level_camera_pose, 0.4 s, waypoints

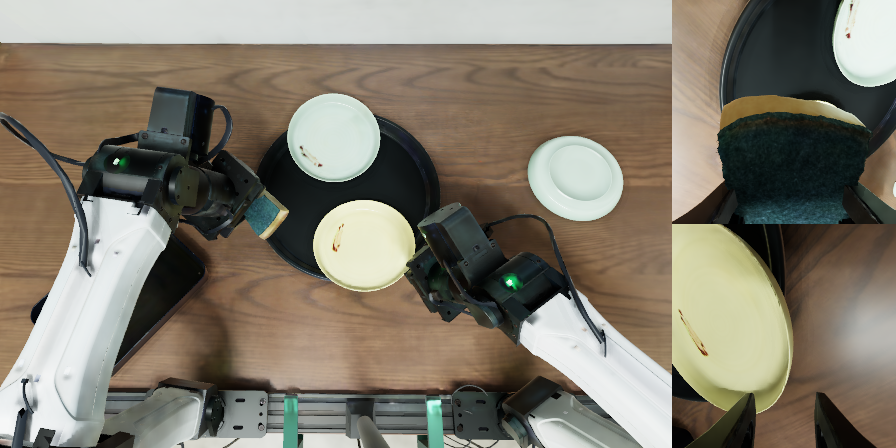R 126 675 143, -27 93 23, 57 35 -74, 28. L -130 580 236, 27 92 28, 62 -39 68, 41. Camera 787, 0 94 33, 100 0 0
R531669286473593523557535426028 L468645309527592528562461568041

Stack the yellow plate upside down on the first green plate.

R526686288470592524557538427028 L468645309527592528562461568038
